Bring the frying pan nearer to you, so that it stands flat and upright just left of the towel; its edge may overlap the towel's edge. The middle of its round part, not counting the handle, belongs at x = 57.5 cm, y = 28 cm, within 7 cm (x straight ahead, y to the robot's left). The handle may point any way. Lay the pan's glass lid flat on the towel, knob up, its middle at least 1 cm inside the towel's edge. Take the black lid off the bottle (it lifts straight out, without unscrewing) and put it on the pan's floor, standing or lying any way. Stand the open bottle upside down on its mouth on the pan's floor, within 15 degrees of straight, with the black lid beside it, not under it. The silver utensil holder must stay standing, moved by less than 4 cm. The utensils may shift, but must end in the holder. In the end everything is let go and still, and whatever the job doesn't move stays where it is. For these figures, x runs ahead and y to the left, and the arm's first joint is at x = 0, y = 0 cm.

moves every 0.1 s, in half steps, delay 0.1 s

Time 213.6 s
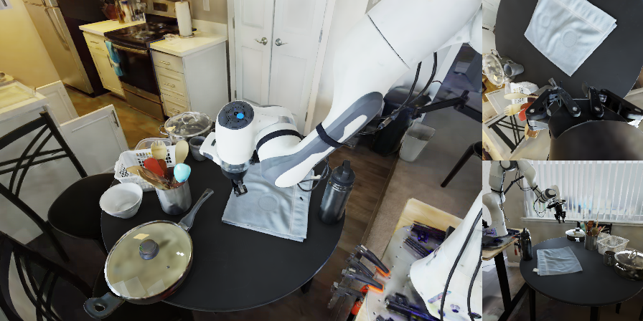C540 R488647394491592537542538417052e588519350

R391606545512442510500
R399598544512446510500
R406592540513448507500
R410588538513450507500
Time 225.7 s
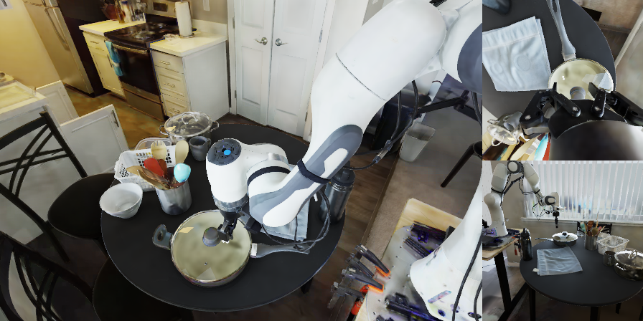C540 R491663368503599516457516411080e579523344

R388534500471526505500
R413528496477520503500
R448522495484512499500
R473516491487508497500
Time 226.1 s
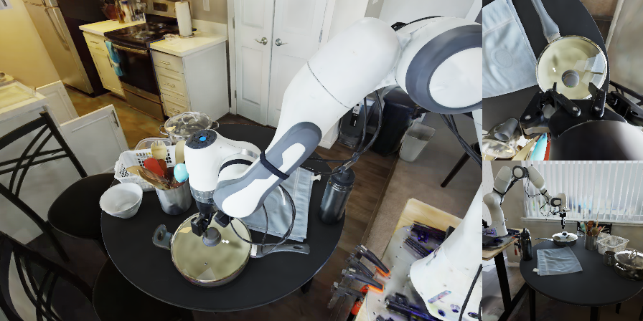C540 R475666369499600505446503416080e572532350

R490512489489506496500
R498510487491504496500
R502508490491504496500
R502508490493504495500
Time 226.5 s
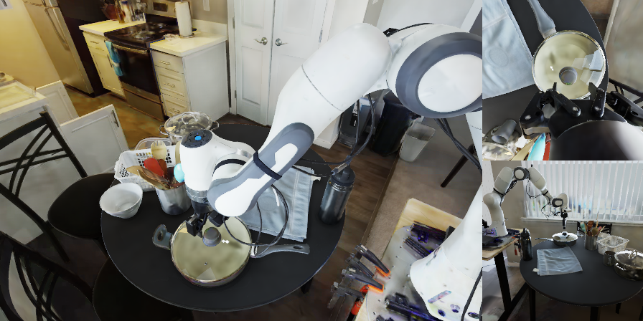C540 R473666369498600503444502417080e570534351

R501508493494502496500
R500508496
R499506498
hold
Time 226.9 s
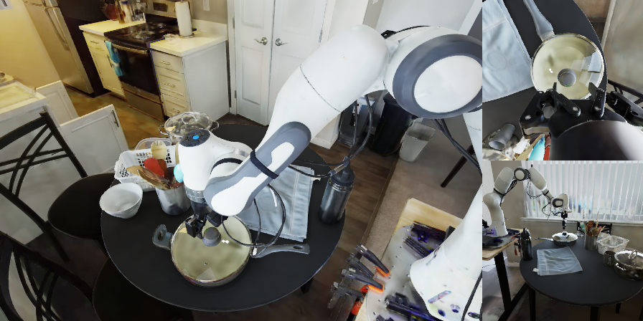C540 R473667368500600500444500417080e570535352

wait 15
R502504504
R503508505
R501524511
R501540515
R500558518
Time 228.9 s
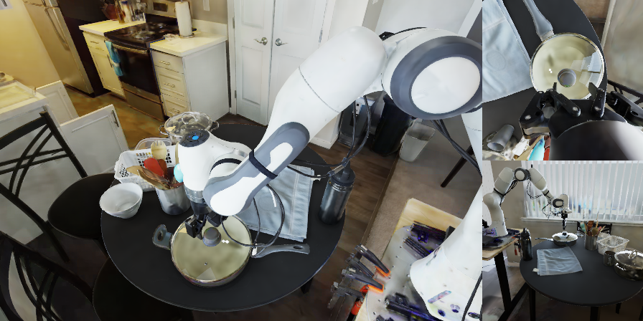C540 R473668368500600500444500417080e569536353

R495572518
R489572514
R484566512
R482552509
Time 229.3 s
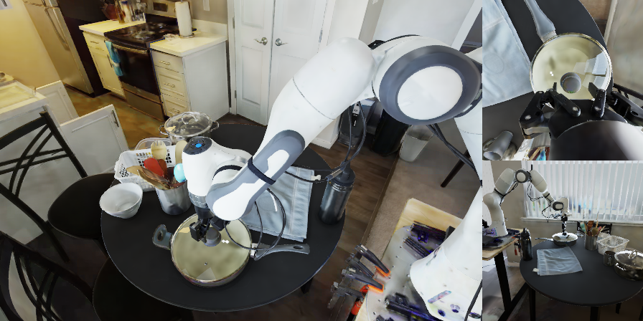C540 R475676369502600499443500418080e567539354

R480538510
R480524510
R480516510504498504500
R483512511504498504500
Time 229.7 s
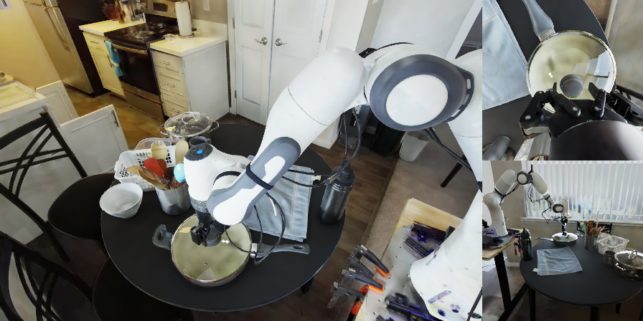C540 R475680369502600498443499418080e565542355

R485512510504498504500
R488514508504498503460
R491512504503500501460
R494508501503500501460
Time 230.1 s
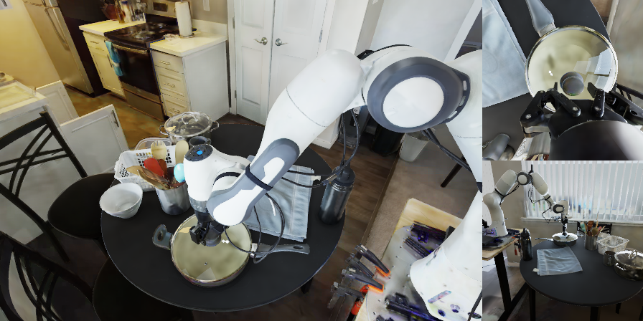C540 R473681370500600499444500417071e565543355

R496502500503502501460
R499498498500502500460
R502498499500502500460
R502498499500502500460
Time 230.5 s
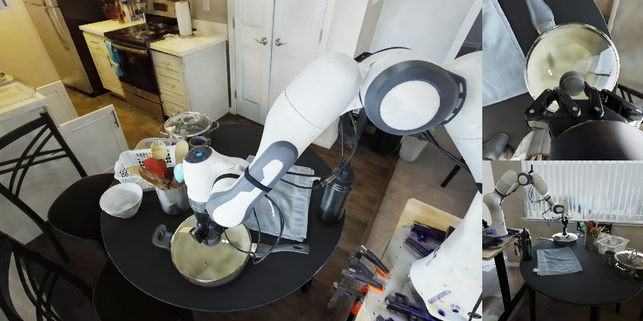C540 R473682371500600500444500417054e564544355

R502498499500502500460
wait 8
R502490499
R502482499
R502460499
R503436501
R517418516500506500490
R533404530500508500490
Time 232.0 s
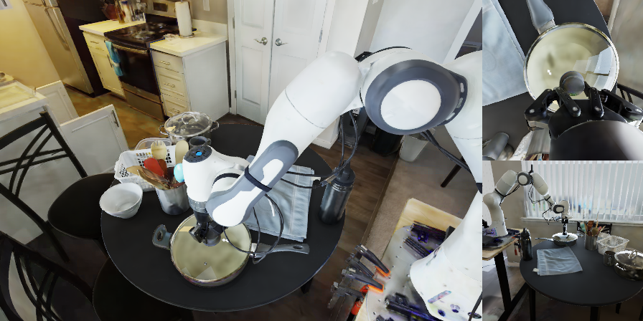C540 R472681371500600500444500417054e565543355

R567410563499516498490
R604422587498522496490
R635440609496528497490
R653452618496532497490
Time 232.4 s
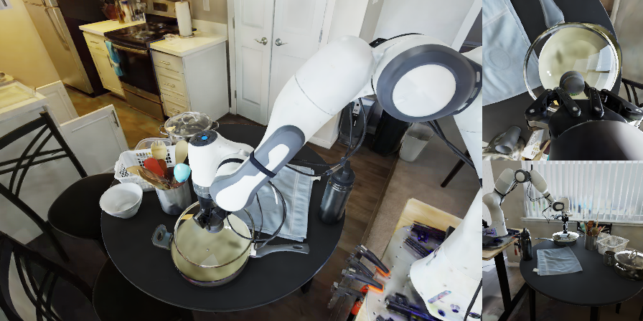C540 R477674381499600502439501421053e569538357

R656458621496532500490
R652460617496530502490
R644462614495530503490
R634464612496530504490
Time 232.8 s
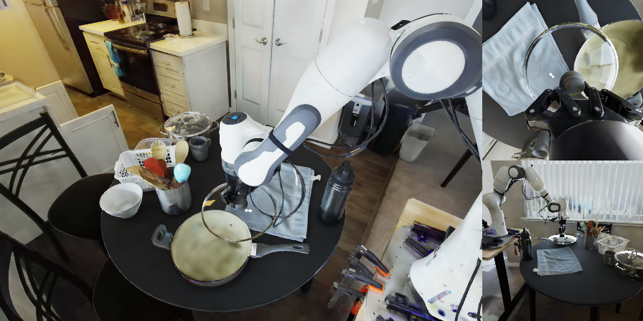C540 R500673405502600502426503433053e579532364

R615472619496530504490
R598480625497530504490
R573494633497530504490
R551508642498530505490
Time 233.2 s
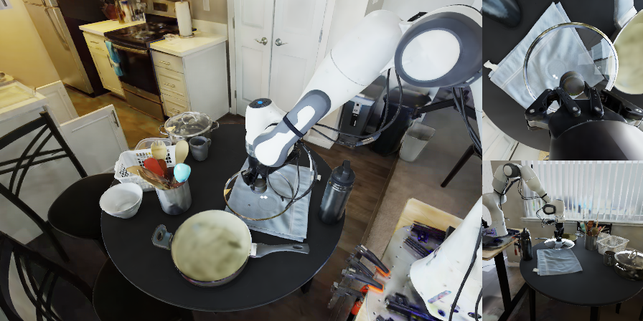C540 R515673424503600501418503444053e584532369

R531520652496530506490
R521532659496528504490
R516542653494526505490
R513550643493522504490
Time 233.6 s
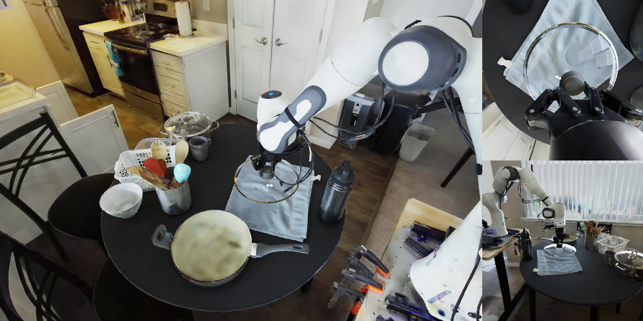C540 R523678447502600503410503456053e585538378

R505556614493516504490
R500560589493512504490
R492554555493508504490
R487546533493504504490
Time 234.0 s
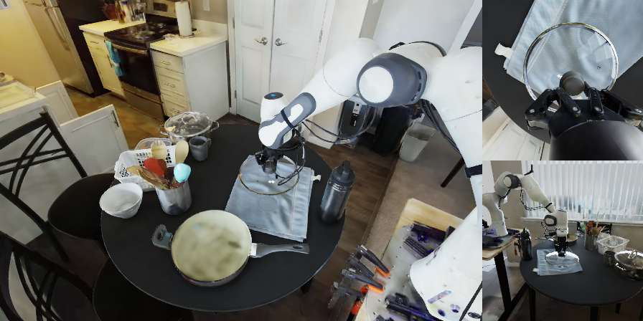C540 R527690465502600503407503464053e584553388

R486530516493502504490
R488514508494502505490
R489498505494502505490
R494496501493504504490
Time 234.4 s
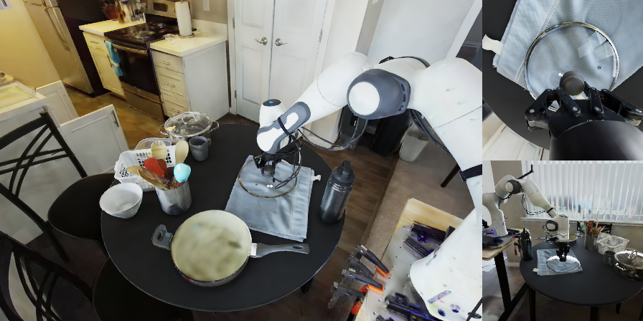C540 R526696467502600503407503463053e583560390

R496496497493504504490
R498496496493504504490
R498494496493504504490
R498494496493504504490
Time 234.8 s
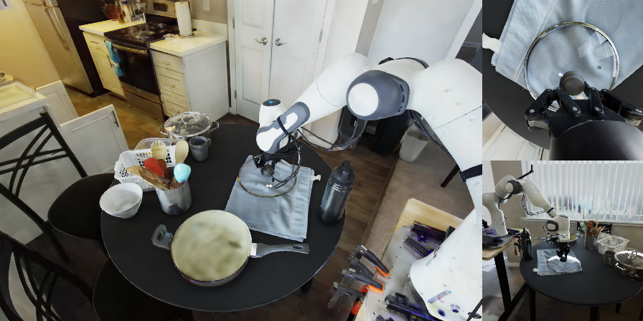C540 R526696467502600503407503463053e582560390

R498494496493504504530
R499494494493504504530
R500494496495502503530
R501496493495500503521
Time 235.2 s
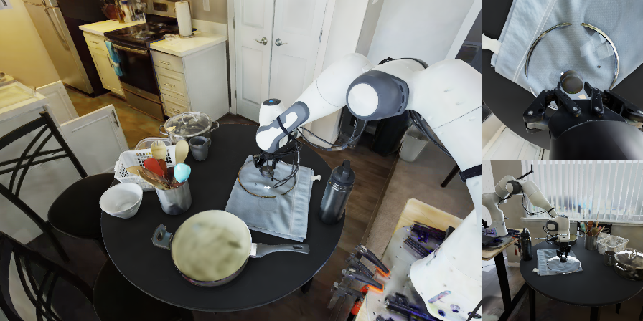C540 R525696468501600502406501465071e583560391

R501498493496500502512
R503500492
R501500493
R502500495
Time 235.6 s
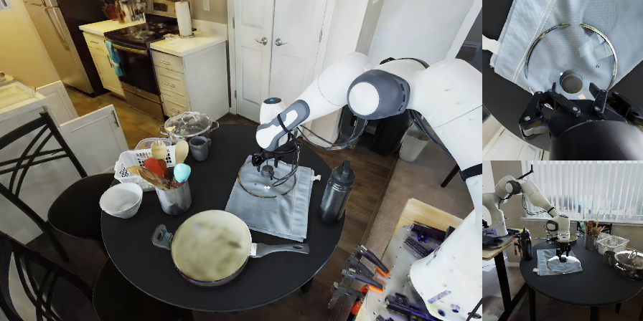C540 R525696468500600501406500465083e583560391

R502500495
R503500496
R503500496
R503500496
R503498496
R504498498
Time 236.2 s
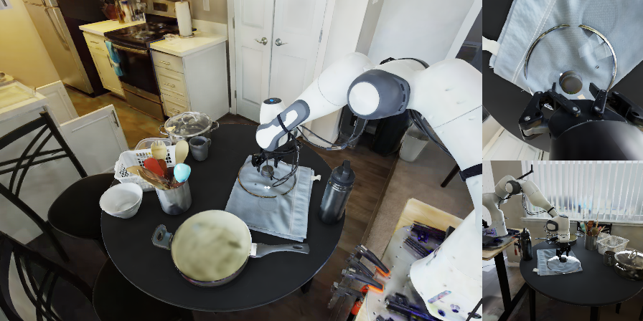C540 R525696467500600500406500465083e583560391

hold
hold
R500496500
R500496500
R500496500
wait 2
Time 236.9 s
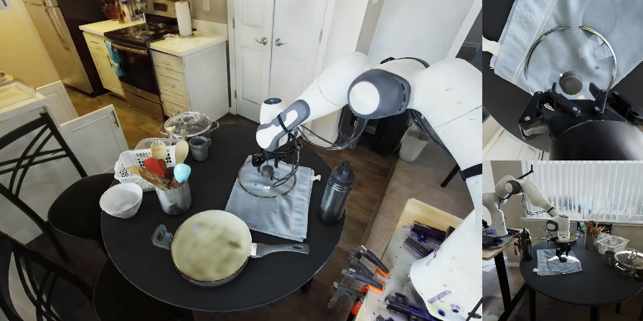C540 R526696467500600500406500465083e583560391

hold
hold
R499486503
R499472503
R506438495500502500500
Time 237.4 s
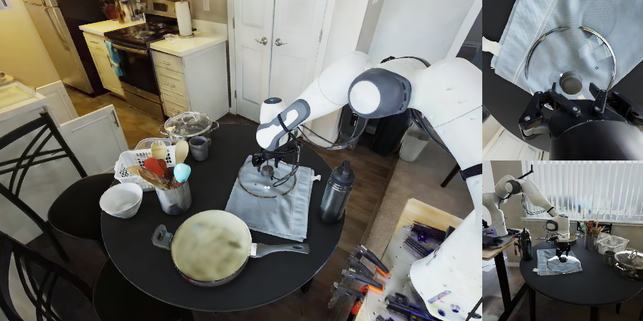C540 R526695467500600500406500465083e584559391

R515408486499506498500
R538380463497512499500
R559362444496520497500
R585356420496528497500
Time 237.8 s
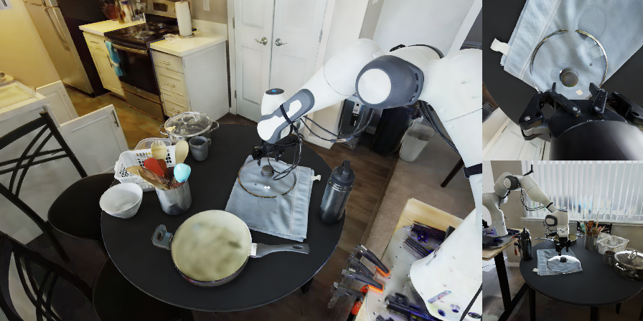C540 R527681466498600502406499467083e587547386

R601358403496534496500
R610362389496538496500
R613364386496540497500
R610364385496540497479
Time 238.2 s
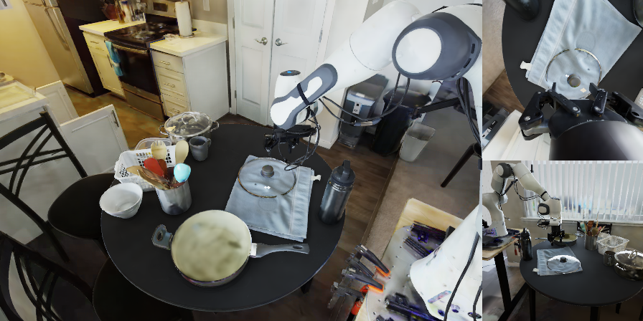C540 R540661455499600501402499482083e596528374

R608364386497540499479
R604364386499540498483
R600364387499540498493
R599376388499538498500
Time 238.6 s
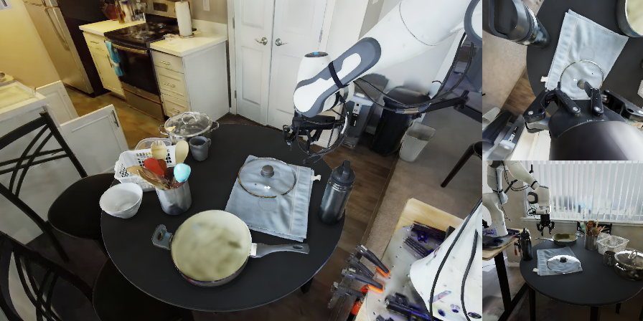C540 R554645442500600500400500498062e607514359

R599388390499538498500
R604418390501536497500
R609444392501536497500
R607468400503532496500
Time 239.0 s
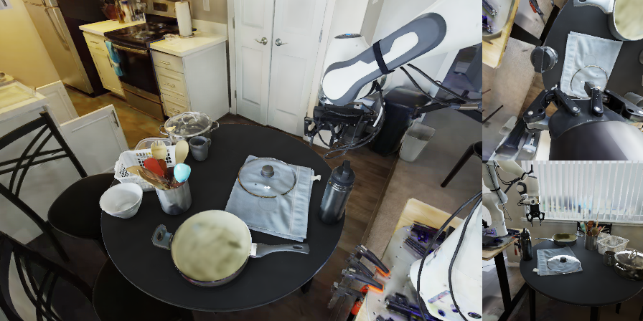C540 R569630424499600499402499517062e624505337

R602482409503530496500
R582486435504524496500
R563486455504518496500
R538484483504512496500
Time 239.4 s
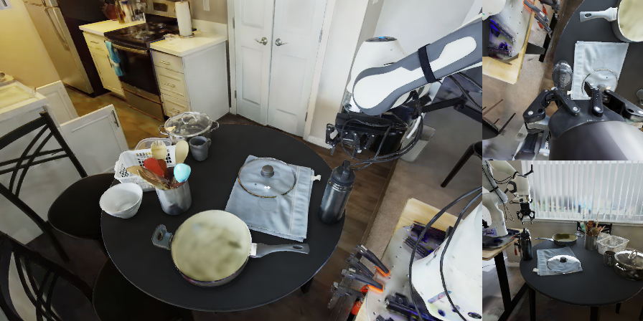C540 R581630412499600498404499527062e633504324

R522484500504508496500
R513484513504506496500
R509486518502506495500
R508486521502506495500
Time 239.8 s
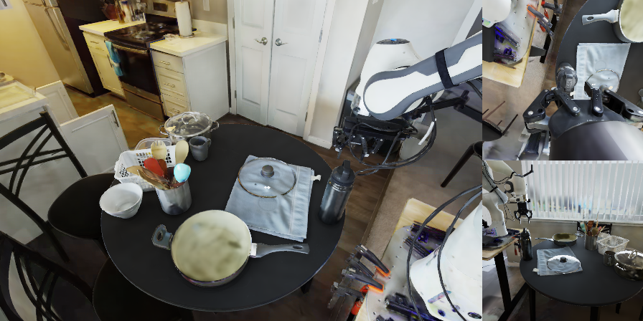C540 R583630408498600499404498529062e637505319

R509486522502506495500
R506486521502504495500
R502488517
R499492512
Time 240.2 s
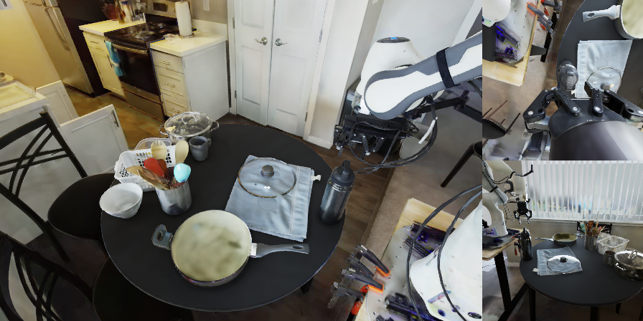C540 R585629409499600500405499531062e637505318

R498498505
R499504503
R498506501
R498506501
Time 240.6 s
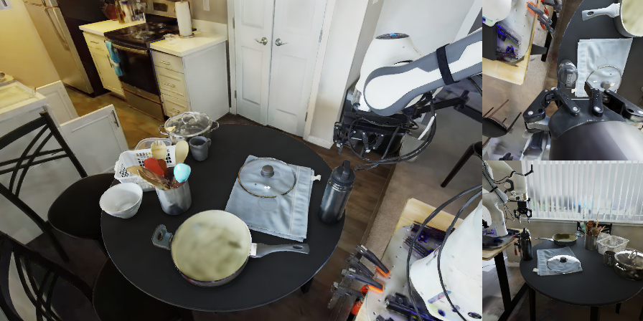C540 R585627410500600500405500532062e637505319

R498504501
hold
hold
hold
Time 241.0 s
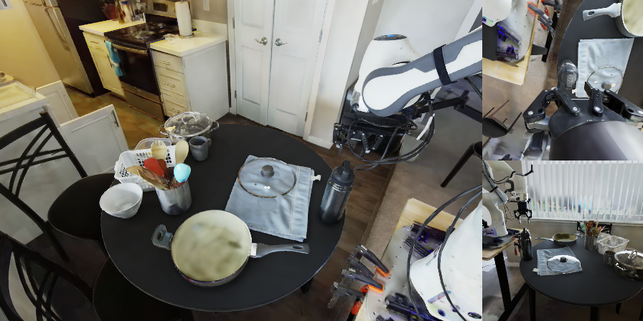C540 R585628411501600499405501532062e636505320

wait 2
R500506500
R500514500
R501530502
R503548505
R505564506
R507576505501502502500
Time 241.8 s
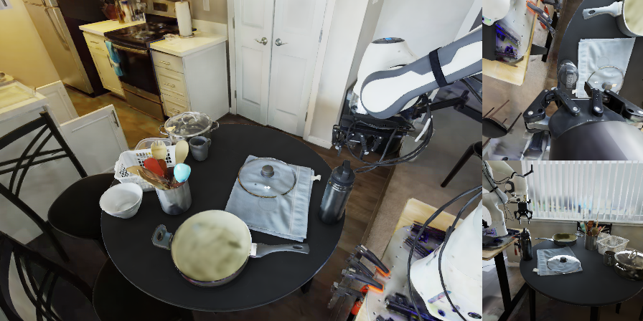C540 R585631411501600499405501532062e635505322

R509570504
R506562504
R505544502
R503530501
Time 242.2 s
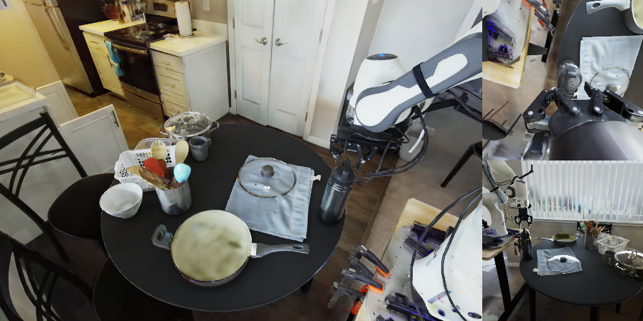C540 R585640412502600499405502532062e630504328

R503518501
R504510500
R504506500
R504504498
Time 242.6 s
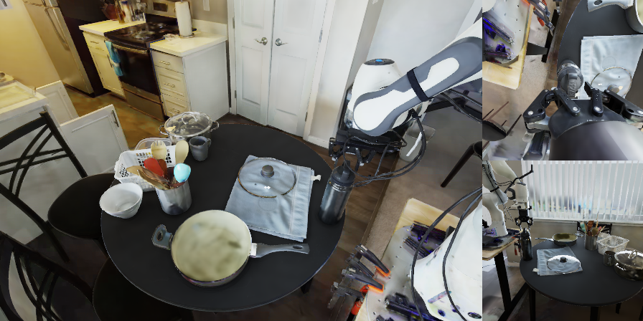C540 R585642412502600499405502532062e629504331

R504504498504500503460
R504504498504500503460
R504504498502500504460
R504502498501500502460
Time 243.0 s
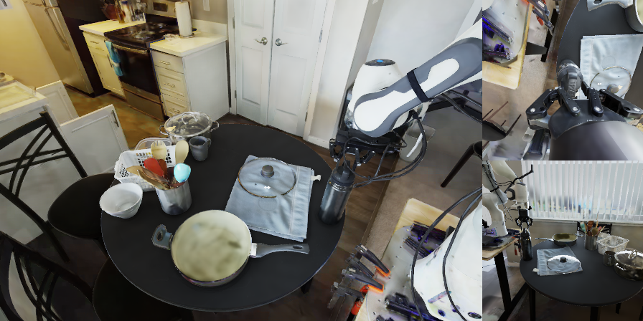C540 R585643412501600500405501533043e629504331

R504500498501500502462
R501498497501498502472
R499498498501498502480
R499498498501498502480
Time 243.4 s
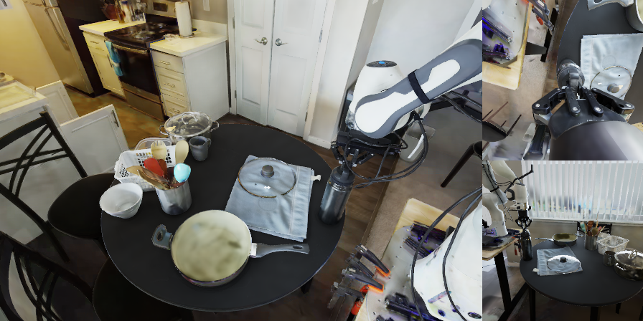C540 R586643412501600500406501533020e629504331

R499498498501498502480
hold
hold
hold
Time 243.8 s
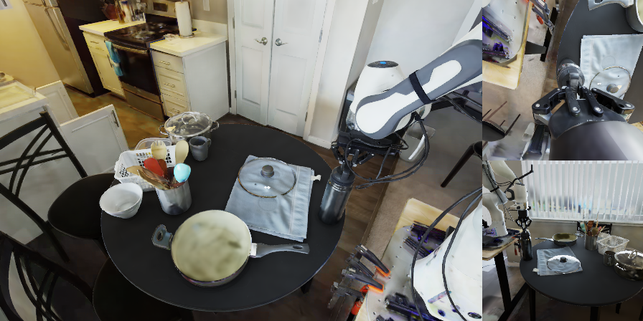C540 R586643412500600501405500532020e629504330

hold
hold
hold
hold
hold
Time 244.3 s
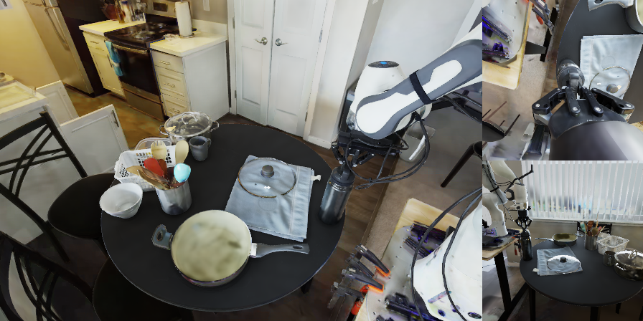C540 R586643412500600500405500532020e630504330

R498494501
R500488500
R500472500
R499460498
R495446494497498499490
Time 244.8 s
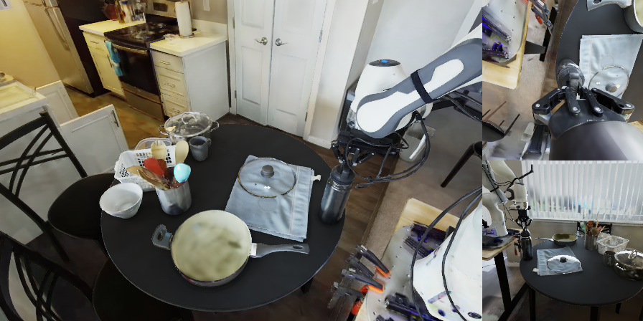C540 R585641412499600501405499532020e631504328

R487436493497494499490
R458444483496480497490
R429454470498466496490
R386478450498446496490
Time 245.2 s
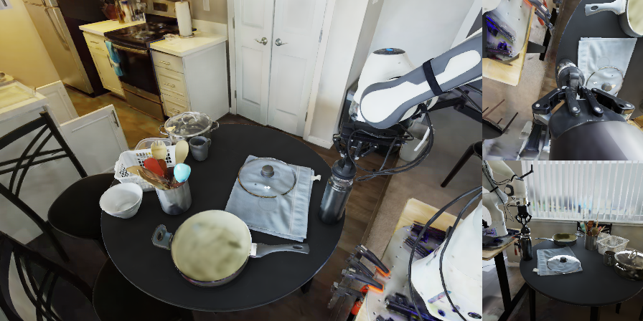C540 R582634411499600502403498525020e633504324

R359496436496434497490
R342512429496424496490
R334524431496420496490
R330536437497418495490
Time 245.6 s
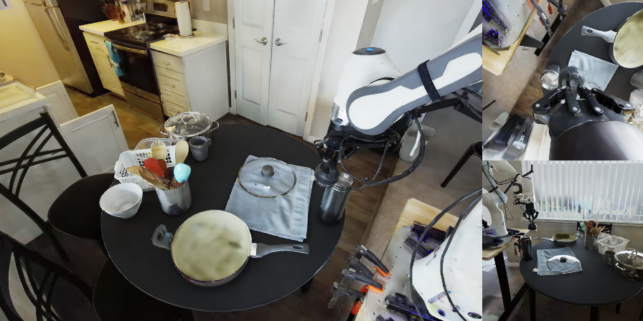C540 R565632401498600502400498494020e632504324

R326544442497418495490
R324550442497418495490
R319554442496416496490
R317556442496416496490
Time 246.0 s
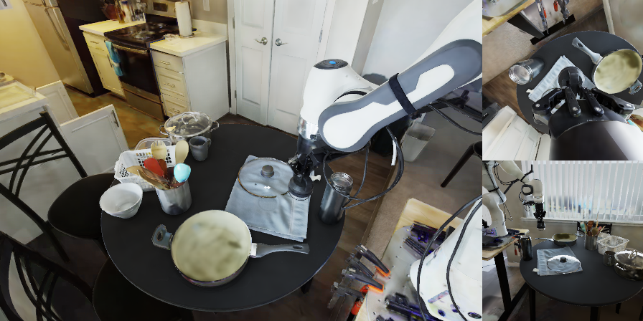C540 R542636391499600502411500453020e622505331

R317556442496416496490
R316558440498416496490
R316558440498416496490
R317558442500416496490
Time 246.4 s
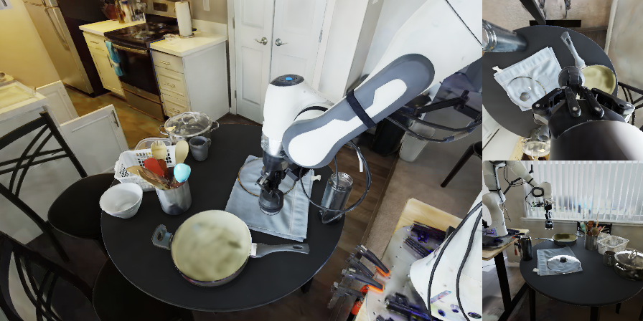C540 R515642379498600500443499418020e605509339

R317560442500416496490
R317560442500416496490
R320562440501416493490
R328568442501420493490
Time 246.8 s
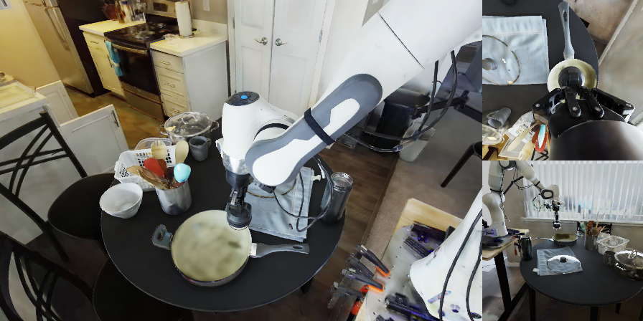C540 R491647370497600500483499402020e589517345

R336576445501426493490
R364598456501442493490
R390618468502456495490
R421644481502472495490
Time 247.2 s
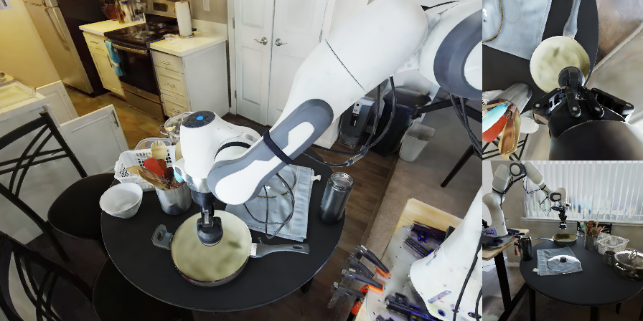C540 R471657362498600499515499401020e575529350

R443658488502484495490
R455654495503492496490
R462644499
R468616498
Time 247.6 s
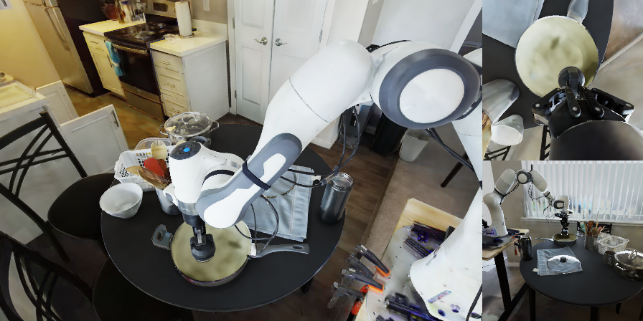C540 R467674360500600498521498402020e565541352

R472592498
R475566499506498499490
R479550499506500499490
R482536500507500501490
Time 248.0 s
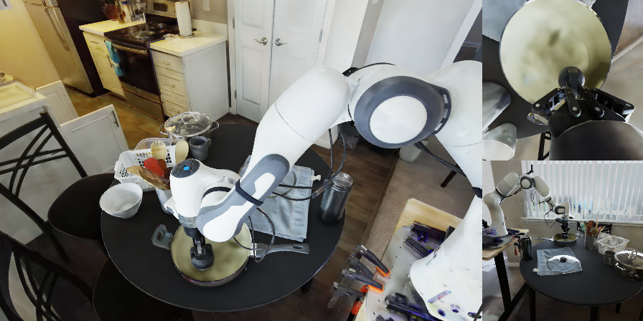C540 R466686360500600497522497402020e560550354

R484530499507500501490
R488526499506500499490
R490522498
R490522498
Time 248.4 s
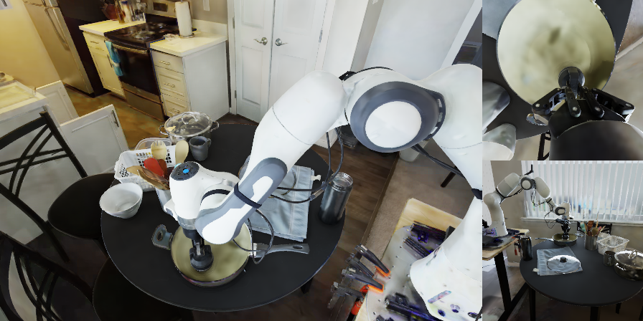C540 R465688360500600497522498402020e559551354

R492522497
R492522497506500499529
R494520496504502500529
R495514498504502498529
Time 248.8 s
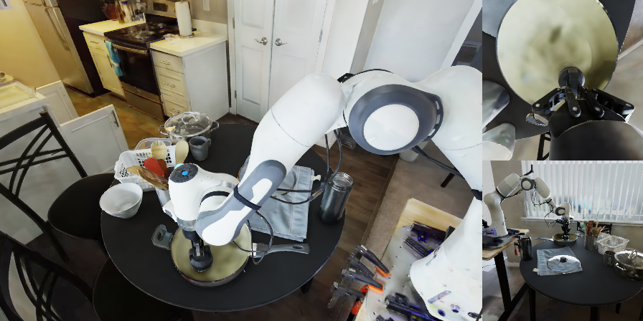C540 R464689360500600499523499403024e559552353

R496508500502502499519
R499502503500502500510
hold
R504498503
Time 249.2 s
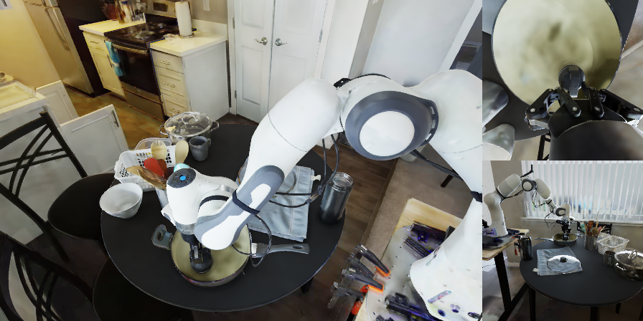C540 R463691360500600500522500402049e558554353

R504498500
R504498500
R504498498
R504498498
R504498498
R504498498
R504498498
R504498498
R504498498
R504498498
R504498496
R504498496
R505498497
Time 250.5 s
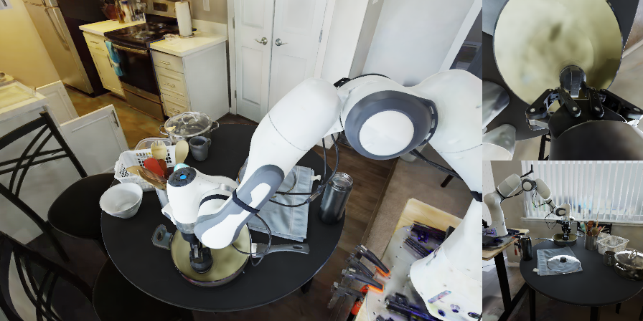C540 R463691360500600500521500402049e558554353

R504498498
R504498500
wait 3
R500496500
hold
hold
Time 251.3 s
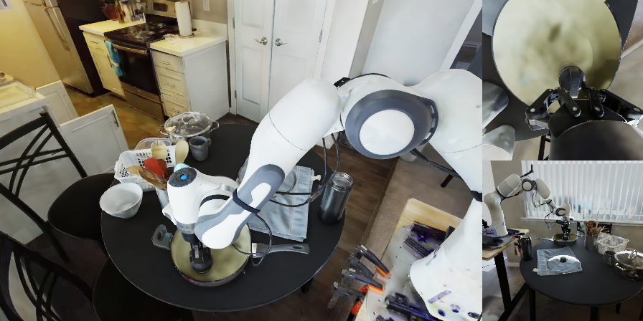C540 R463691360500600500521500402049e558554353

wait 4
R500486500
R500474500
R507444505499502498500
R517422512496506496500
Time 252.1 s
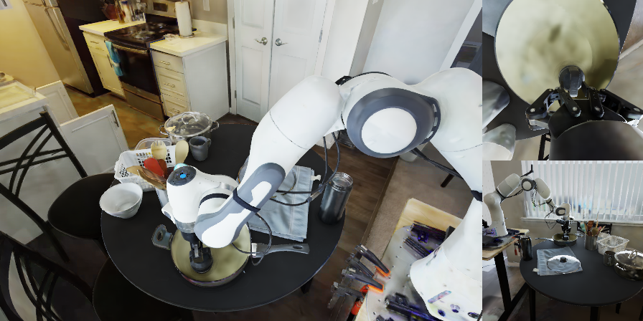C540 R463688360500600500521500402049e559552353

R545412531486516489540
R569410548478526482540
R599430574468536476537
R618450589461544470527
